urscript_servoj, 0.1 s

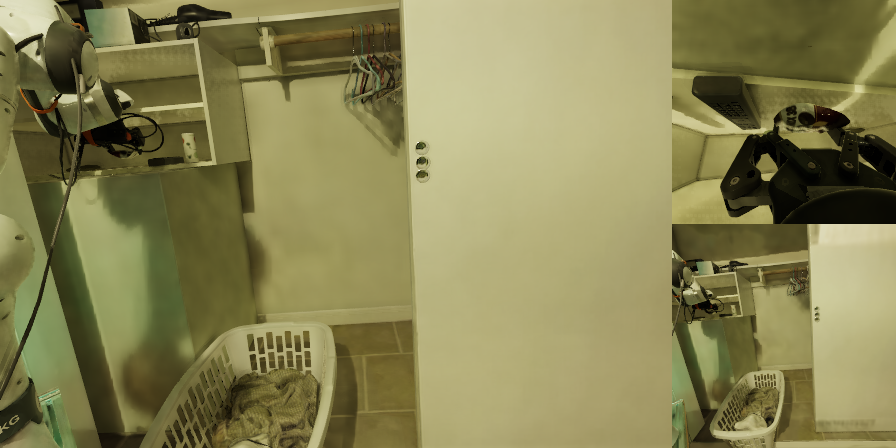R joints 31 23 35 -87 -32 154 28, 724 -412 877, 65 -40 -65, 57 82 7, 77. Camera -591 -78 833, 70 -68 -22, -71 -70 -9
servoj([0.5415, 0.3959, 0.6075, -1.5264, -0.5593, 2.6857, 0.4919])
rq_move(28)

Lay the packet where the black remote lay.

servoj([0.6133, 0.4663, 0.5577, -1.4446, -0.6291, 2.6743, 0.5495])
rq_move(144)
